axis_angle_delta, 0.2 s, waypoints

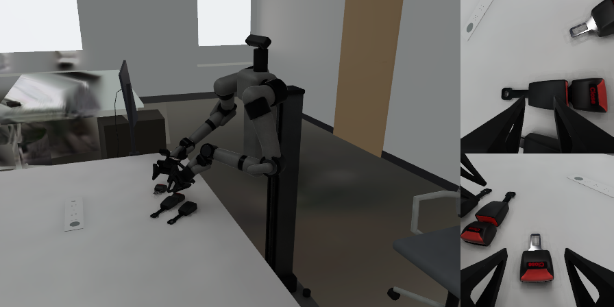R 438 -192 59, 56 73 -39, 80 -60 2, 74. L 424 -17 76, 63 -25 -74, -69 -63 -37, 36. Base. Camera 727 1554 821, -32 -88 -34, -94 34 0

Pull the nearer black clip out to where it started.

right position: -1.4 2.9 2.4; rotation: 0.01 -0.08 -1.00 4.5; gripper: 7.6
left gripper: 3.6
